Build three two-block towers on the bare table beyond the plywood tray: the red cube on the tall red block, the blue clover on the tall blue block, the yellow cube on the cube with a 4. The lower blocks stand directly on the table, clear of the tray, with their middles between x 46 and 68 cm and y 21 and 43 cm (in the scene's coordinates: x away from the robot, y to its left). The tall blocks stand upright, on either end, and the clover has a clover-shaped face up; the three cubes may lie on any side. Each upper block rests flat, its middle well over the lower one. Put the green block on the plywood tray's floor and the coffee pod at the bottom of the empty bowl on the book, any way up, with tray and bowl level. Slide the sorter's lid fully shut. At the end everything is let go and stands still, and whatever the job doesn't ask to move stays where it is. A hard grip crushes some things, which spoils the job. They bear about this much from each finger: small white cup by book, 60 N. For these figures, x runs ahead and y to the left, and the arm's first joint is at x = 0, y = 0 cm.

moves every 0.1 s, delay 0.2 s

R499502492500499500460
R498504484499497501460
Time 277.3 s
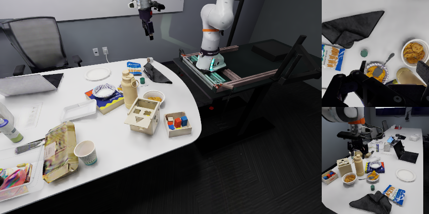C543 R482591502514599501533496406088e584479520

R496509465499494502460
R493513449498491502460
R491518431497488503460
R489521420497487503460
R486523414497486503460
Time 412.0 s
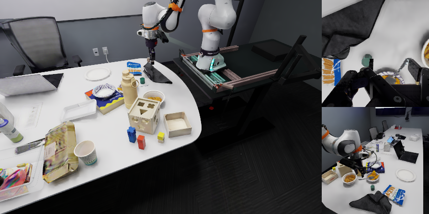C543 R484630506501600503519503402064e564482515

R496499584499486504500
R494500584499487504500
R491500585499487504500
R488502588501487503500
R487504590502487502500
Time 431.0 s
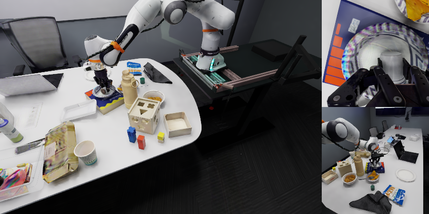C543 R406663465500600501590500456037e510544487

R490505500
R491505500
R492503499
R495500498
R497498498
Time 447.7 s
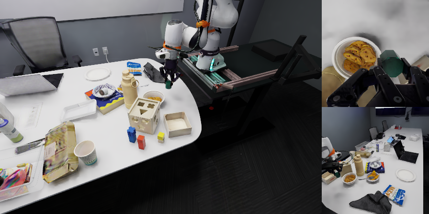C543 R513641447495600494582500442038e564485495

R513533407
R507539413501501498490
R502542419
R498540431
R497536440
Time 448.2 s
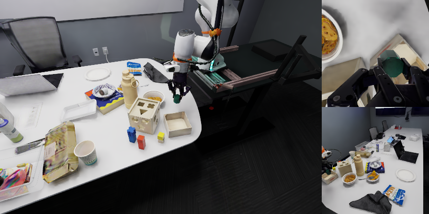C543 R522645417496600492582498442038e563491481

R497529454
R498523464
R498517476
R498512483
R498509488
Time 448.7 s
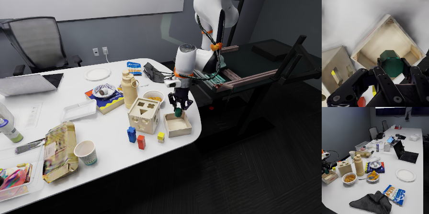C543 R522653401497600492582498442038e560500468

R498508491
R499507492
R499507492
R499507493
R499506494
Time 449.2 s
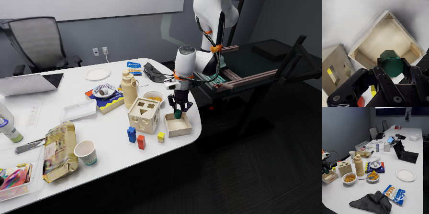C543 R522654399497600493581498442038e560502466

R500504497
hold
hold
R500498501
R500498501
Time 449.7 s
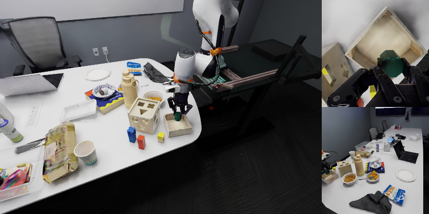C543 R522656397498600493581498442038e559504464

R500498501
R500498501
R500498501
R500498501
R500498501
R500498501
R500498501
R500498501
R500498502
R500498502
R500499502
R501499502
R501500502
R501500502
R501507502501499499490
R501514502
R500521501502499499490
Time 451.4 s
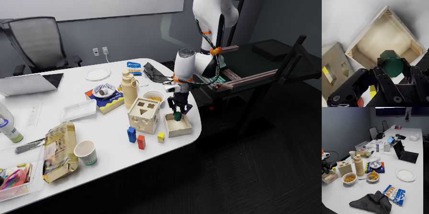C543 R522656397498600493581498442038e559504464

R499528500
R499531498502499499490
R497531494502499499490
R495530491
R495530489501498500490
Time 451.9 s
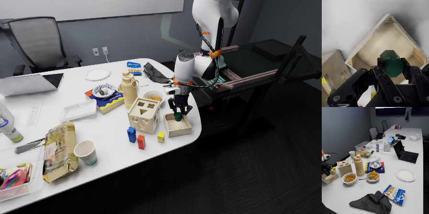C543 R523661400499600497581499442038e559506463

R495529489
R496527489
R496524490500498500490
R496522489
R496520489
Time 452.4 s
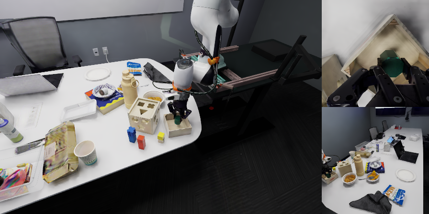C543 R523668400500600499581500442038e557511459

R496519490500498500490
R497519490
R497518490
R497516491
R497513491
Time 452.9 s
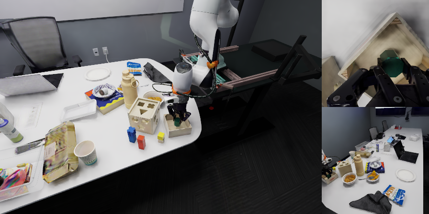C543 R522671400500600501581500442038e556513457

R497511491
R498510491
R498510492
R498509493
R498507495
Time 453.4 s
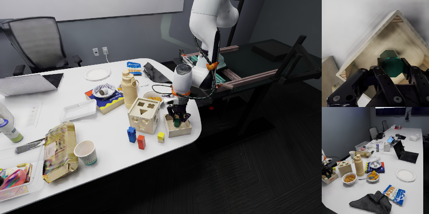C543 R522673399500600501582500442038e556515456

R498504496
R498501498
hold
hold
hold
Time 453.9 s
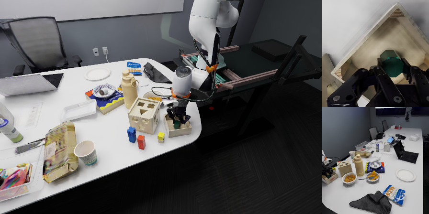C543 R522675397500600500582500443038e555517455

hold
R500501501500500500517
R500501501500500500517
R500501501500500500517
R501500501500500500510
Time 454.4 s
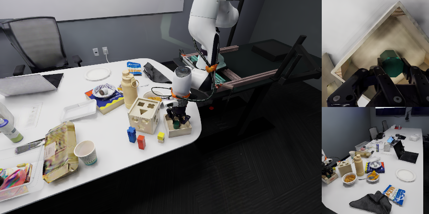C543 R522675397500600500582500443041e555517455

R501498500
R501497499
R501496499
R500496500
R500496500
R500497500
R500497501
R500497501
R501489501499501500500
R501482502
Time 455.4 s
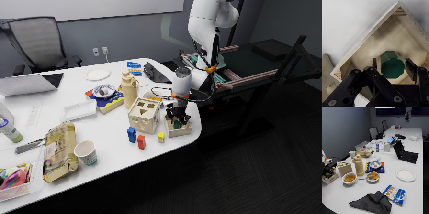C543 R522675397500600500582500443054e555517455

R501471503498501501500
R503463505497501501500
R504457507497501501500
R504455509497501501500
R505449511499501500533
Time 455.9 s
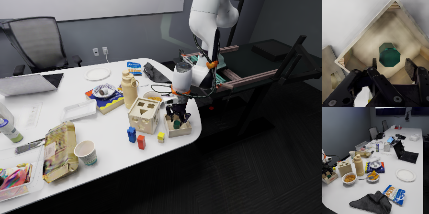C543 R521668395499600496582499443054e556513458

R506444513502501499533
R506439514505500498531
R506434514506501498521
R507440514506501499512
R508448513505502499500
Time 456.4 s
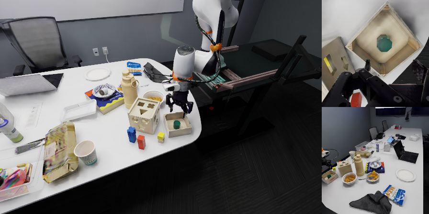C543 R520649395499600495583498444080e560501467

R509464513505502499500
R508476512504502499500
R507489511504502499500
R506496510503502500500
R505500508503502500500
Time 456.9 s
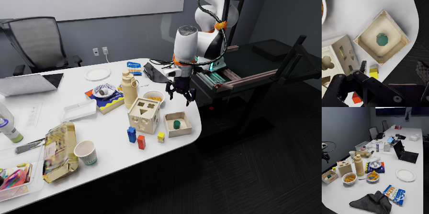C543 R521632396500600498583499445088e565492477

R505501508503502500500
R505501507502502500500
R504501506502503500500
R504500505
R503499504
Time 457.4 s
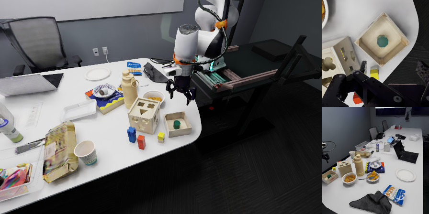C543 R522632397500600499583499444088e565492478

R502499502
hold
hold
hold
hold
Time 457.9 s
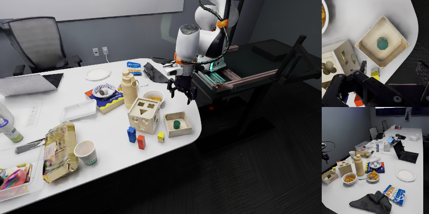C543 R523632398500600500582500443088e566491478

hold
hold
hold
hold
hold
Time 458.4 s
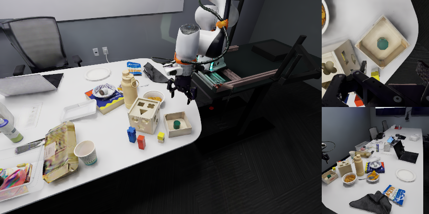C543 R523632398500600500582500443088e566491478

hold
hold
hold
hold
hold
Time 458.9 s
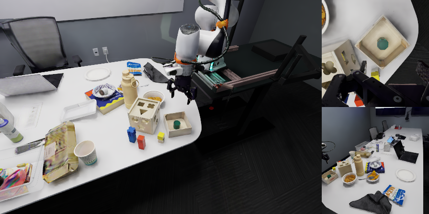C543 R523632398500600500582500443088e566491478

hold
hold
hold
hold
hold
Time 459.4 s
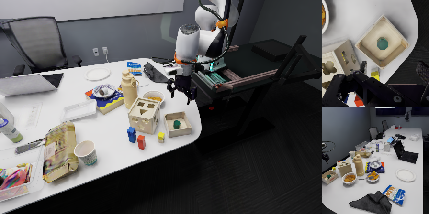C543 R523632398500600500582500443088e566491478

done
